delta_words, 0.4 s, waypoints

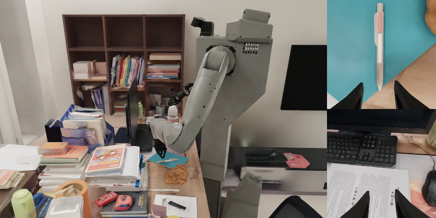R 51 640 1871, -78 60 -15, -15 5 99, 32. L -11 789 1321, 20 98 7, 24 2 -97, 39. Camera 849, 0 34 94, 100 0 0

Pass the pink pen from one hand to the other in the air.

R left 3 up 57 near 111 tipnear 12 ccw 1 tipleft 12 open 7 L right 15 down 36 away 4 tipnear 1 ccw 1 tipright 1 close 1
